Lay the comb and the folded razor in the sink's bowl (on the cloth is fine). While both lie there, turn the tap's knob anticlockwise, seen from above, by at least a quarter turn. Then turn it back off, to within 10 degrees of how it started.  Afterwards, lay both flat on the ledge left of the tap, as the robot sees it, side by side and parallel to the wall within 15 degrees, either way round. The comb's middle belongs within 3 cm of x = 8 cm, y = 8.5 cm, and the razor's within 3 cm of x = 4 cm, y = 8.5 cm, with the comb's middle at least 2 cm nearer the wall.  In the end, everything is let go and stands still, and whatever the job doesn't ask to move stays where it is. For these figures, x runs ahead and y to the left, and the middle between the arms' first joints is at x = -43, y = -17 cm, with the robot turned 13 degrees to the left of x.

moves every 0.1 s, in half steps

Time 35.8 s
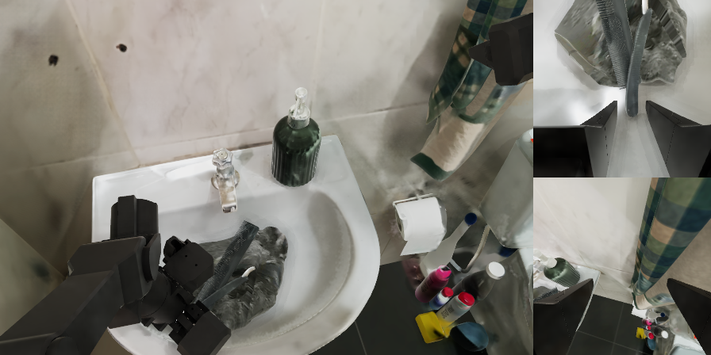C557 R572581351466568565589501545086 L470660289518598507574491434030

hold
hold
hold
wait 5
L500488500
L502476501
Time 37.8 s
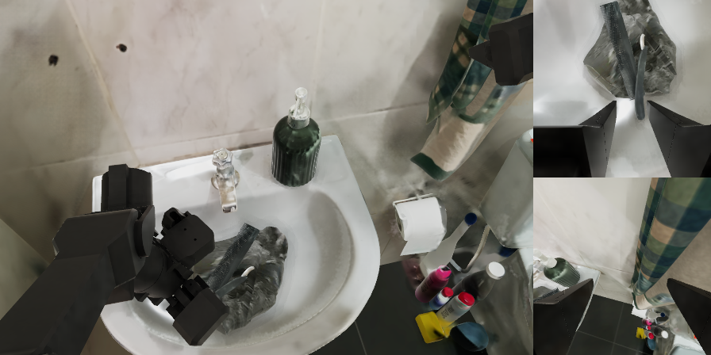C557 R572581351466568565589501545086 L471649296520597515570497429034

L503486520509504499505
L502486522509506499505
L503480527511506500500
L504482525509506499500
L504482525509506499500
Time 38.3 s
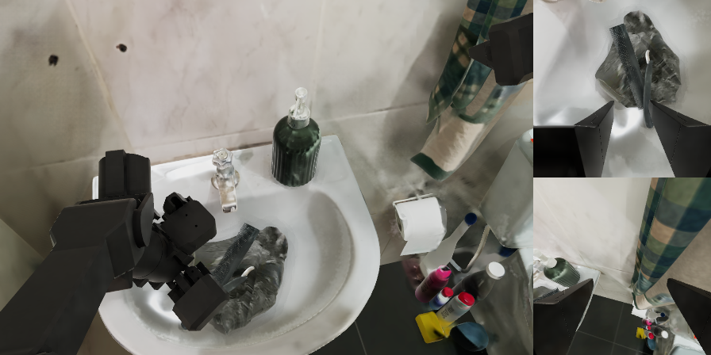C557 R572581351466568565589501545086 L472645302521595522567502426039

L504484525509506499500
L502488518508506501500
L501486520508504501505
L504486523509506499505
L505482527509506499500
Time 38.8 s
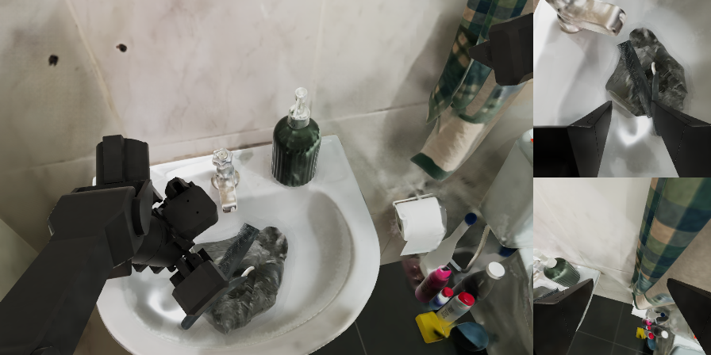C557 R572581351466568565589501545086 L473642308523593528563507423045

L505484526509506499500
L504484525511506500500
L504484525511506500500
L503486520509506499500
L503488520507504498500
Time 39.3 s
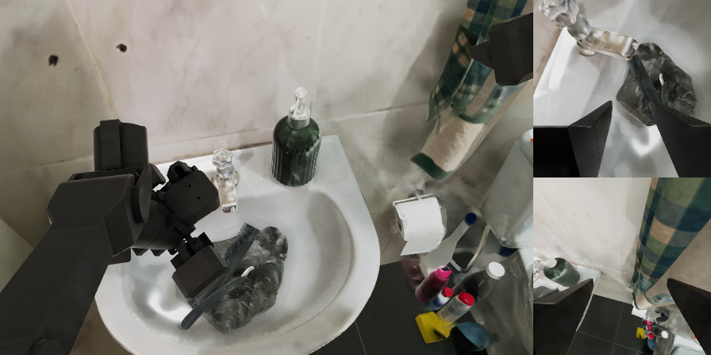C557 R572581351466568565589501545086 L474638313525591534559513421044

L506486524509506499500
L505486526511506500500
L505484527511506500500
L505484526509506499500
L505484526509506499500
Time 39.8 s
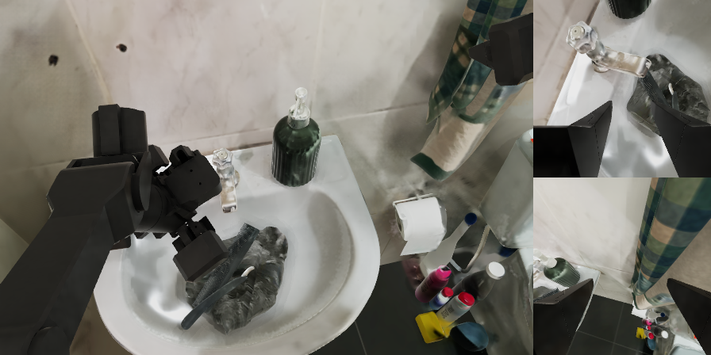C557 R572581351466568565589501545086 L475635320528587540556519419044

L505488521506506500500
L505490521506506500500
L506488524509506499500
L507488526511506500500
L507486526511506500500
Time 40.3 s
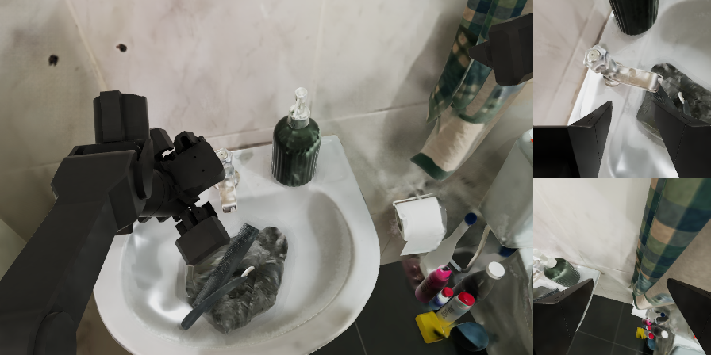C557 R572581351466568565589501545086 L476632326531584545552525418044

L505488526511506500500
L506490524509506499500
L507490522507504498500
L504494512
L502494511504502500500
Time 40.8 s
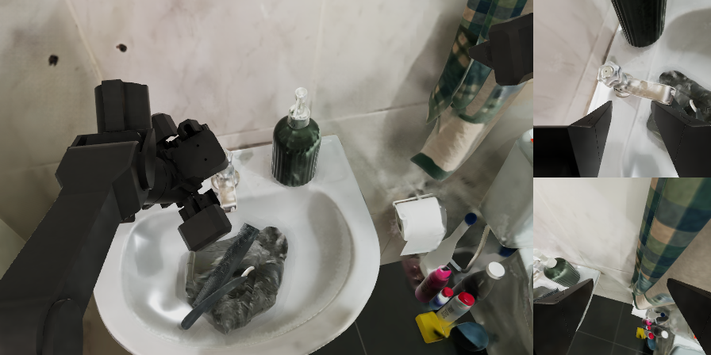C557 R572581351466568565589501545086 L478630331533581548549529418044

L501494513506504500500
L503494514506504500500
L505494515
L503494514504502500500
L502494511
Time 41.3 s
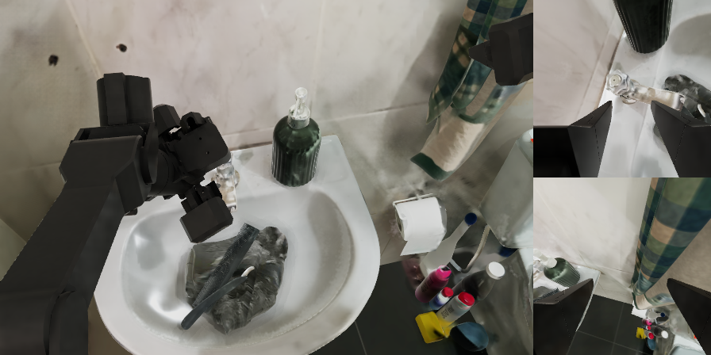C557 R572581351466568565589501545086 L479629334535579551547532418044

L503496510504504500500
L503494510
L504496508
L501496509504502501500
L502496507
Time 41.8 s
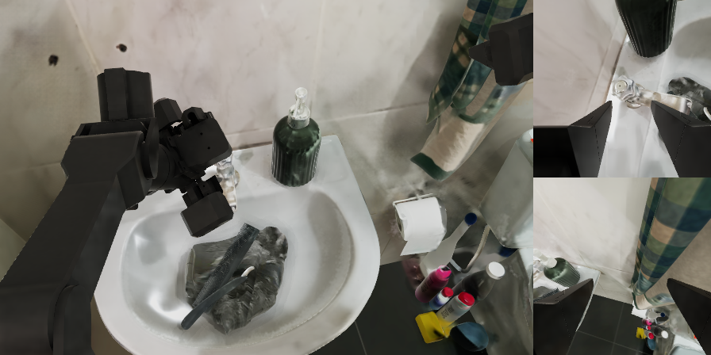C557 R572581351466568565589501545086 L479628336536577552545535418044

L501496509504502500500
L503496510
L503498510503502499500
L503496510
L502496507502502501500
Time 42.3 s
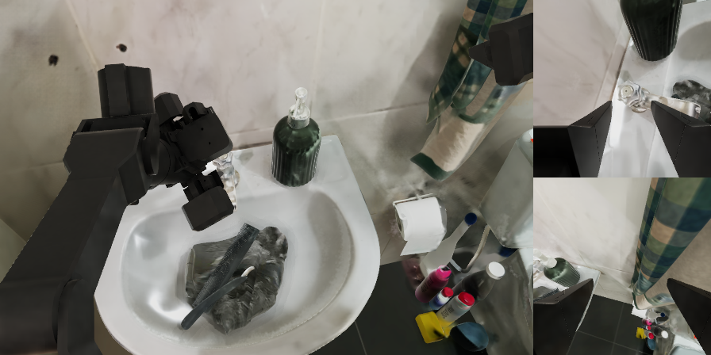C557 R572581351466568565589501545086 L480627338537576554545536418044

L502496507504502501500
L500498504
hold
hold
hold
L502504505
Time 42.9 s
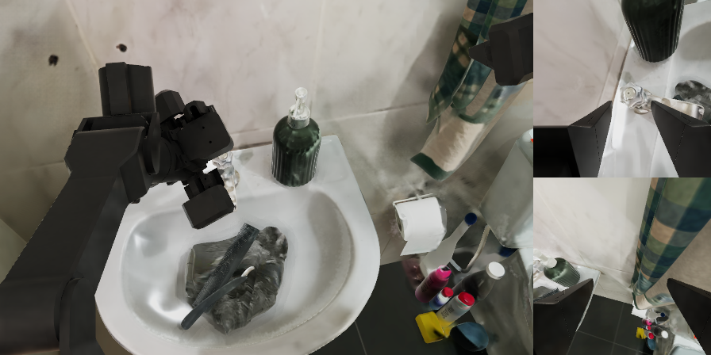C557 R572581351466568565589501545086 L480627339537575555544538418044

L505510508
L507512509
L507512509
L505510508
L506508507
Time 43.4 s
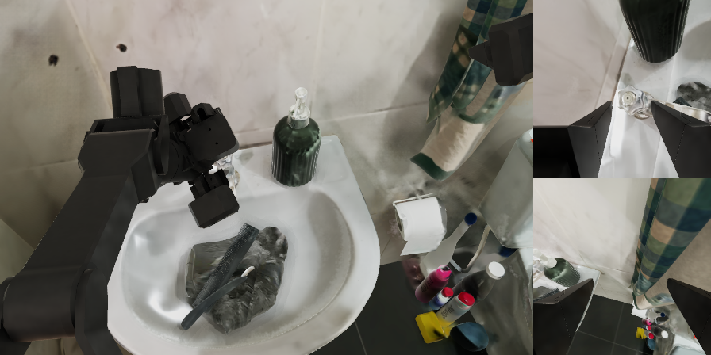C557 R572581351466568565589501545086 L482630341537575554543538418044

L502504505
L502502505
L504504506
L504506506
L504506506
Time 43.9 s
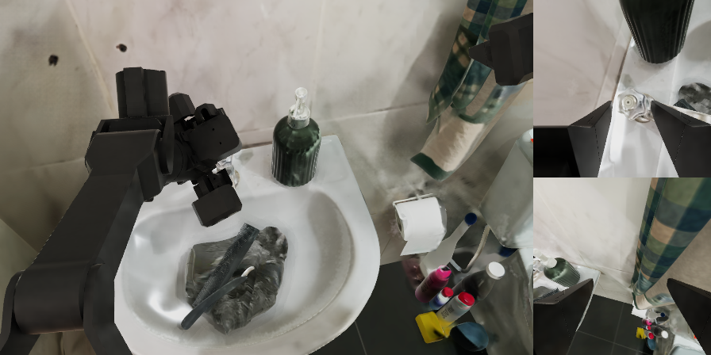C557 R572581351466568565589501545086 L482631342537575554543538418044

L502506505
L502504507
L504506506
L504506508
L504506506
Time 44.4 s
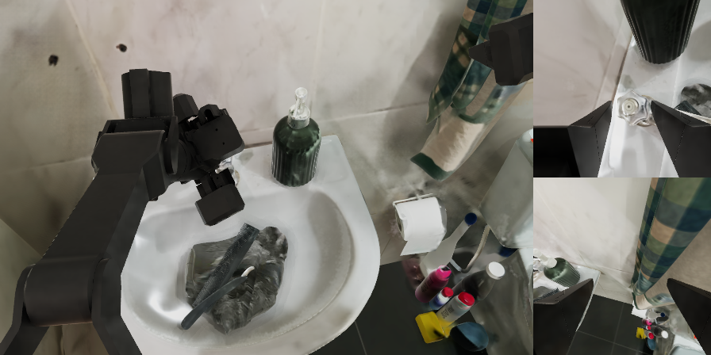C557 R572581351466568565589501545086 L483633343537575554543538418044

L505506504
L503502503503500499494
L501502503503500499494
L500502500500500500489
L501502503500500500489
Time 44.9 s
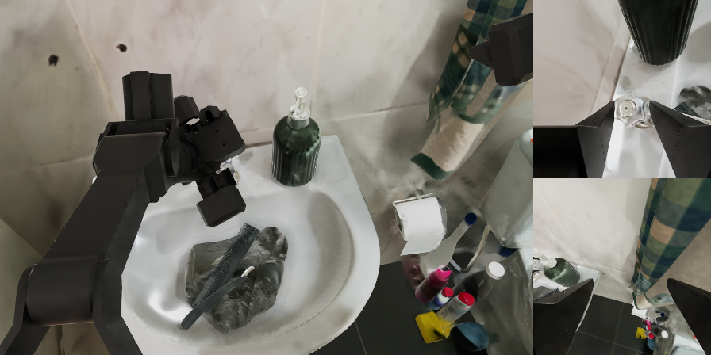C557 R572581351466568565589501545086 L484633343538575554544537418037

L500498504502500501494
L501498503502500501491
L501502503502500501494
L501502503502500501494
L499502502495486496505
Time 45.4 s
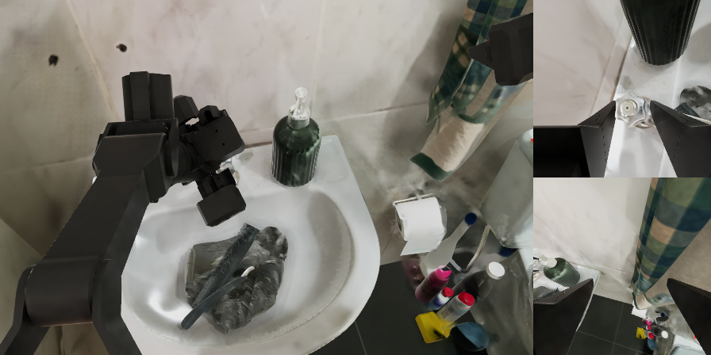C557 R572581351466568565589501545086 L483633343538575555545537419035

L499502502491474490500
L501500503488466487500
L501502503487464484500
L501502503486466486505
L501500503486468486500
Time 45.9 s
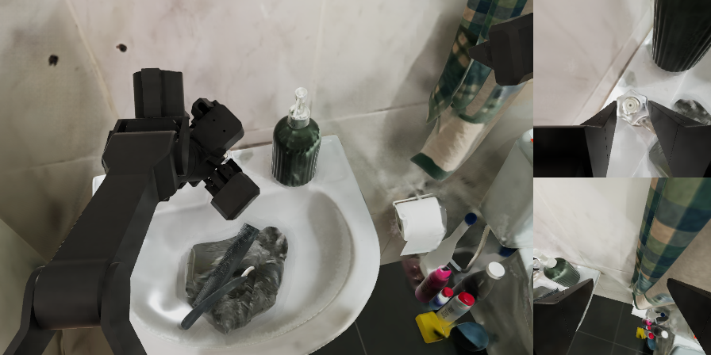C557 R572581351466568565589501545086 L483633343529579555570522432032

L501500503485468488505
L500500504485466488500
L503502503487466489500
L503502503487466489500
L501502503487466489500
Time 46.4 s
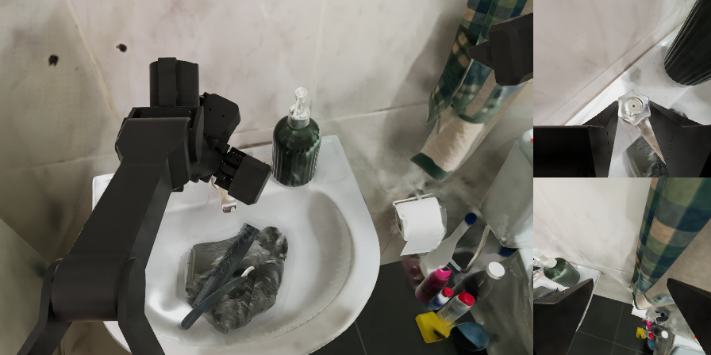C557 R572581351466568565589501545086 L483634342520584551588508454030

L500500504489466489500
L501500503489464489500
L501500503490464492500
L501500503493462491500
L501500503493462491500
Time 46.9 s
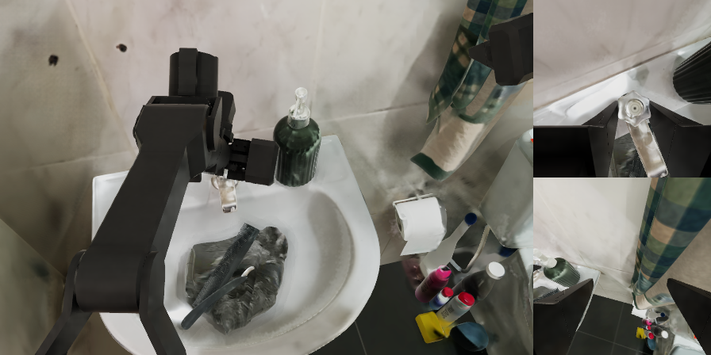C557 R572581351466568565589501545086 L483634342509587548599498483030

L499500502493464489500
L499500504493464489500
L501500503494464487500
L501500503495464485500
L501500503496464483500
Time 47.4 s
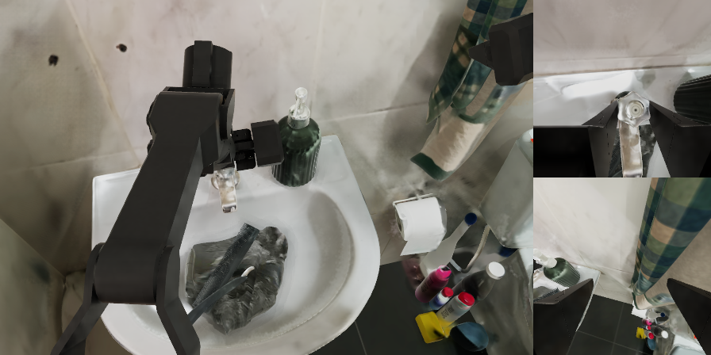C557 R572581351466568565589501545086 L483634342503590544598489515030

L501500503496464482500
L501500503498464482500
L501500503500466483500
L501500503503466482500
L499500502503464482500
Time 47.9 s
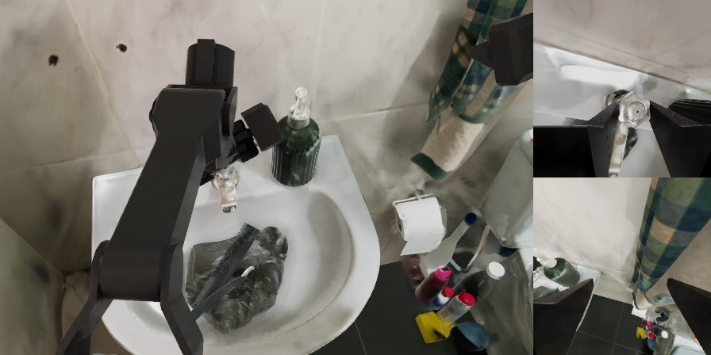C557 R572581351466568565589501545086 L484634342502590544586476545030

L499500502502464484500
L501500503501464485500
L502500501502478490500
L499500502501492496500
hold
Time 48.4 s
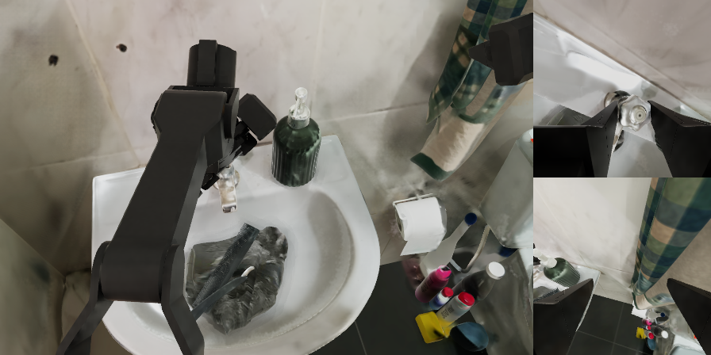C557 R572581351466568565589501545086 L483634342499589545573470561031

hold
hold
L502500501500516506500
L502500501498532512500
L502498501498538516500
L502500501500538517500
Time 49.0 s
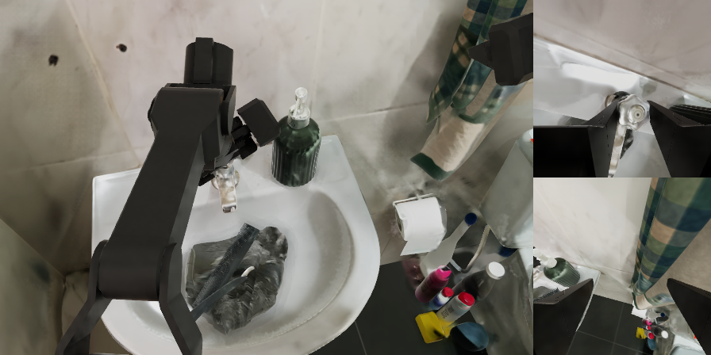C557 R572581351466568565589501545086 L483634343502590544586476545030

L500500500502536518500
L501502498501538520500
L500500500501538520500
L500500500502536518500
L502500501504536517500
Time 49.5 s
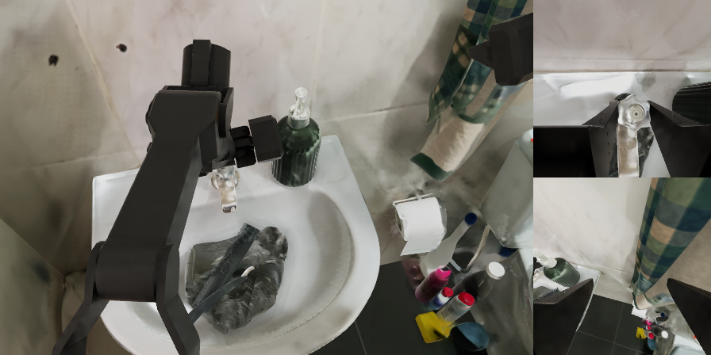C557 R572581351466568565589501545086 L483634343504589545598488514030

L500500500506538517500
L500500500507538515500
L502500501508538514500
L503498499508538512500
L503498499509540510500
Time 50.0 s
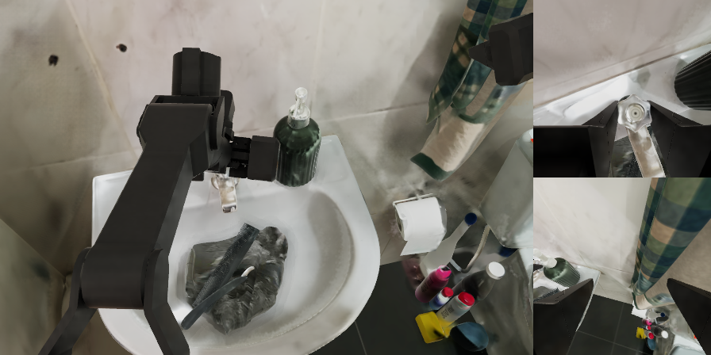C557 R572581351466568565589501545086 L483635343511587549598499481030

L500498500511540511500
L500498500511538511500
L503498499511538511500
L500496500513536511500
L501498498515536512500
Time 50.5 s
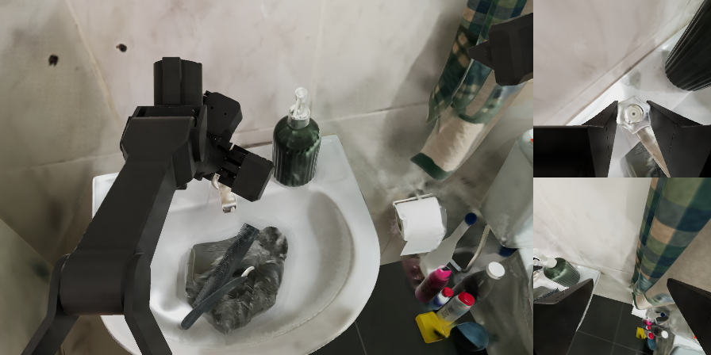C557 R572581351466568565589501545086 L484634344522582553586509450031

L501498498517536513500
L501498498517536513500
L498498499518536515500
L498498499516534515500
L497500497515534516500
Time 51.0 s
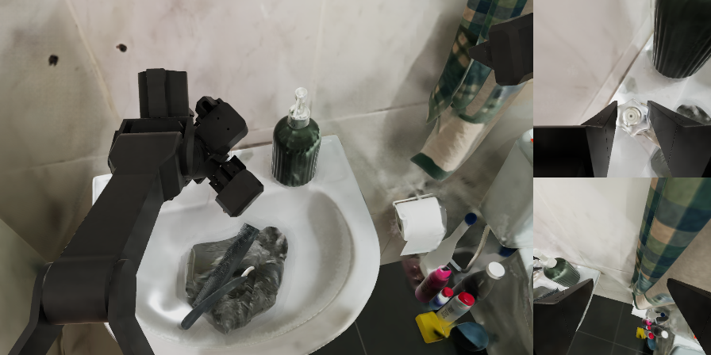C557 R572581351466568565589501545086 L485633345532576557565526429032

L497498497513530516500
L497500497510526514500
L495502496507524511500
L493500497507524511500
L493502497504514508514
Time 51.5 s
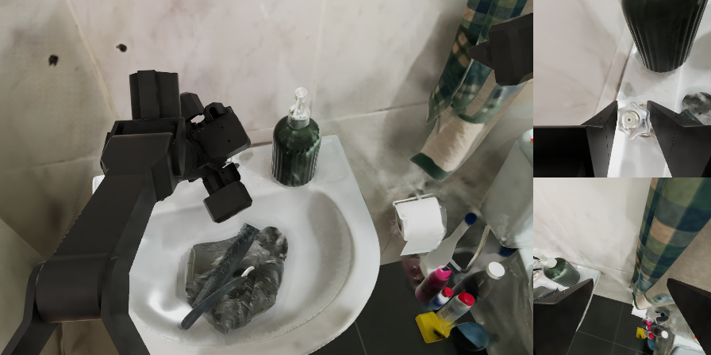C557 R572581351466568565589501545086 L486633345539573555544538419034

L493500497500504504514
L492500499499498502509
hold
hold
hold
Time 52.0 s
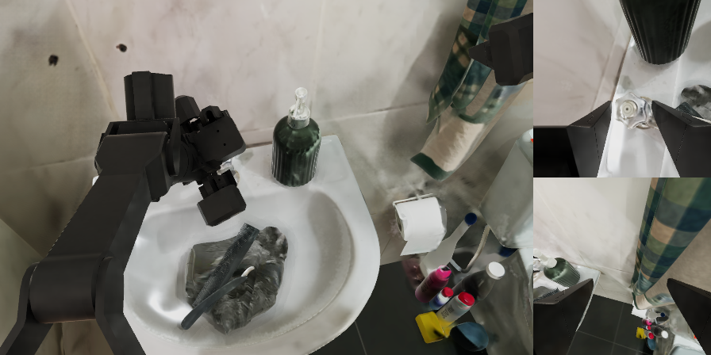C557 R572581351466569565589501545086 L484634344538575554544537418045

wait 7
L496494492
L492484482
L489480479497498501500
L489482477
L492484476
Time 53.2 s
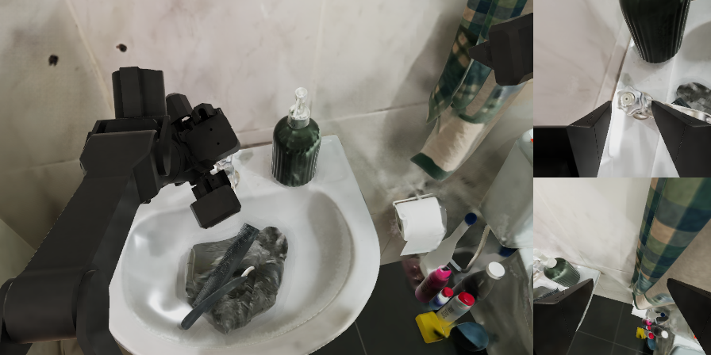C557 R572581351466569565589501545086 L482629340536576554544537419045

L494490483
L499502480493498502495
L505510474490494503495
L508514467489492502500
L506512468487492501500
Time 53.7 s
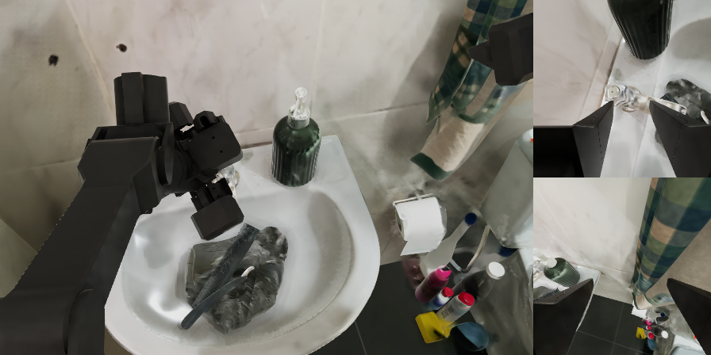C557 R572581351466569565589501545086 L482630335533579551547534418040

L506512468487494501500
L506512468488494504500
L503508480493496502500
L503508480493496502500
L504508474489494502500
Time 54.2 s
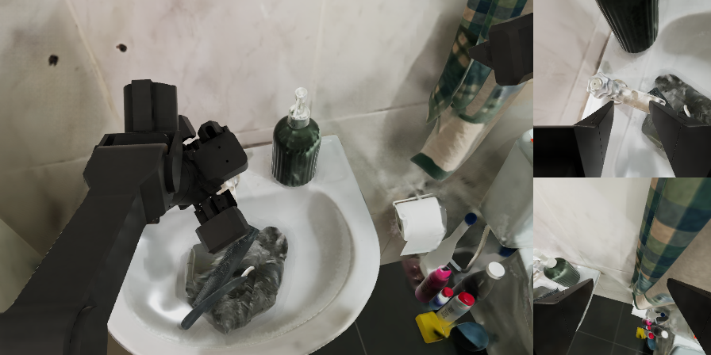C557 R572581351466569565589501545086 L483631329529584547550529418040

L506512468486492503500
L506512468489494502500
L506512468489494502500
L506512468489492502500
L503508480490494503500
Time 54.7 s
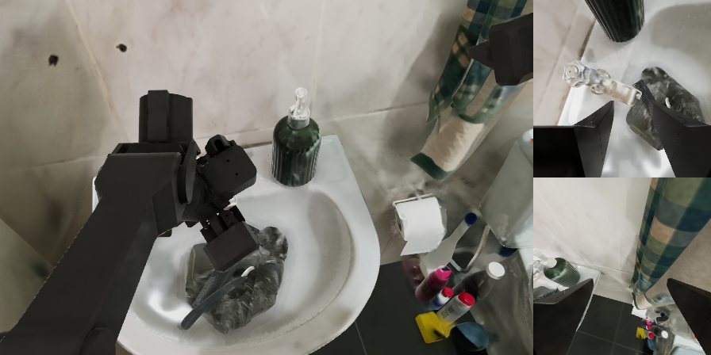C557 R572581351466569565589501545086 L484633322524588540554522419040

L501510479490496503494
L501510475490494503494
L501516468489492502500
L501516468487492501500
L500514470486494503500
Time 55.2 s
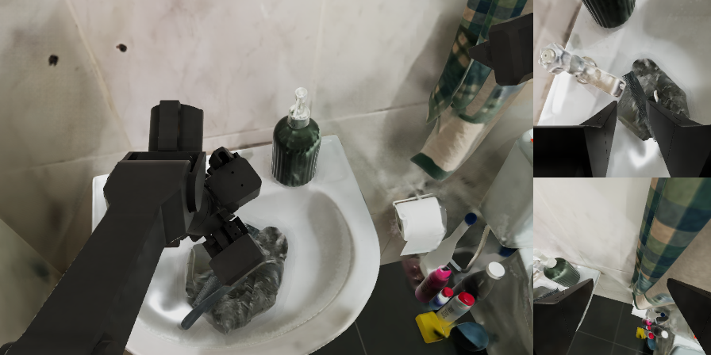C557 R572581351466569565589501545086 L484635316520592534557517420033

L502512473488494504500
L497514473489494502500
L495518473489492502500
L493518472488492504500
L493518472486492503500
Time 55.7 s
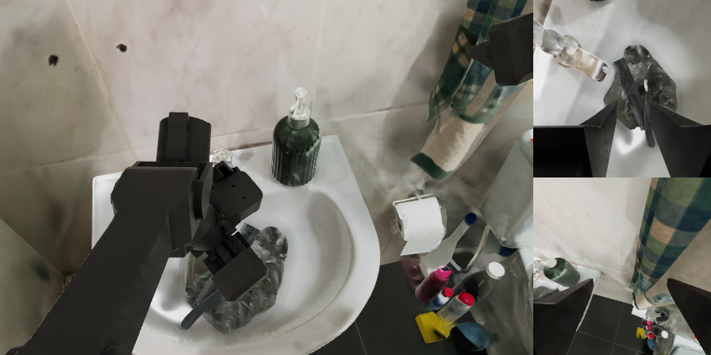C557 R572581351466569565589501545086 L484638310515596526562512422033

L493518472486494503500
L495516474489494502500
L492518476489494502500
L488520476489492502500
L488520476489492502500
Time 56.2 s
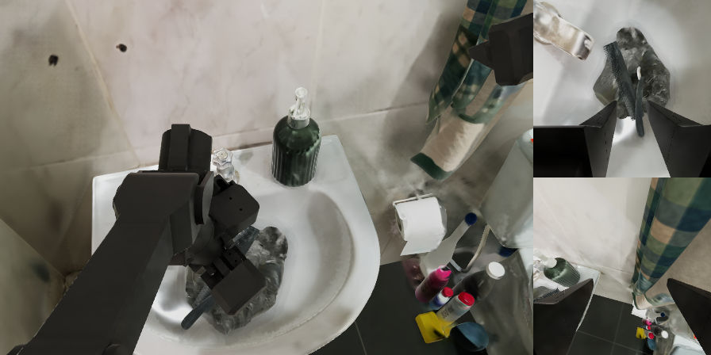C557 R572581351466569565589501545086 L482642304511598518566506425033

L486522475488492504500
L488522476488494504500
L486522475486494503500
L485520477487494501500
L485520477489492502500
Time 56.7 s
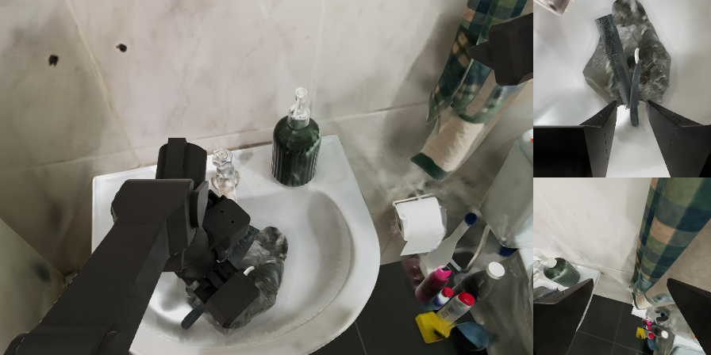C557 R572581351466569565589501545086 L478646299508599509570501428033

L488522476488492504500
L488522476488492504500
L487520478489494502500
L488518481489496502500
L489516483490496503500
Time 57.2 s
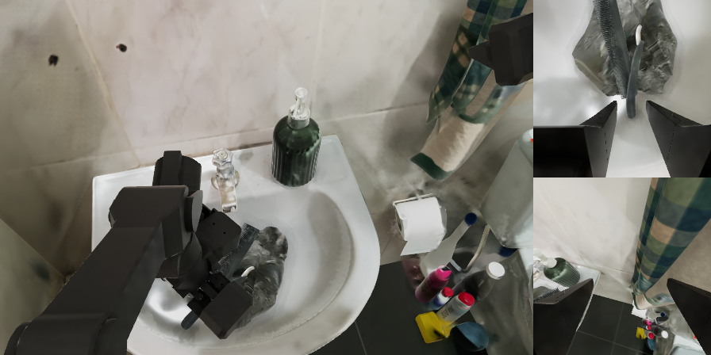C557 R572581351466569565589501545086 L475651295504600500574497432033

L491514484493496502500
L491512484493496502500
L493512485491496501500
L494510487493496502500
L493510489495496502500
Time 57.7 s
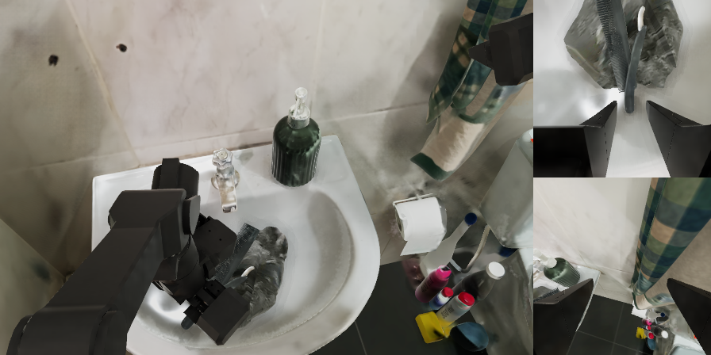C557 R572581351466569565589501545086 L473653292503600496576495435033

L493510489496496500500
L495510490494498500500
L495508490494498500500
L495506490
L497506490496498500500
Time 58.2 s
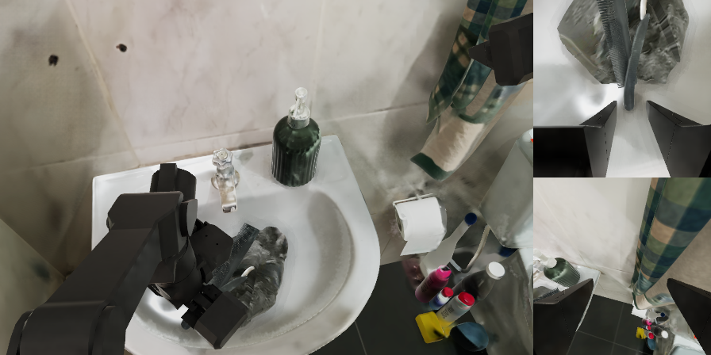C557 R572581351466569565589501545086 L472654290502600493577494436033

L497508490496496500500
L495508492496496500500
L495508490495498502500
L495508490495498502500
L495506490
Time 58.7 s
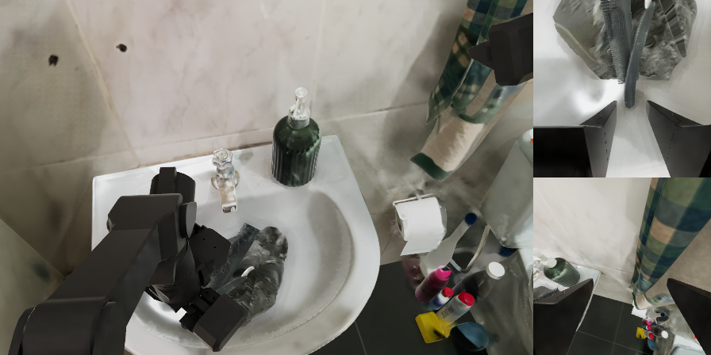C557 R572581351466569565589501545086 L471656289501599490578493438033

L495508490494498500500
L497506490
L500504494
L500502496
hold
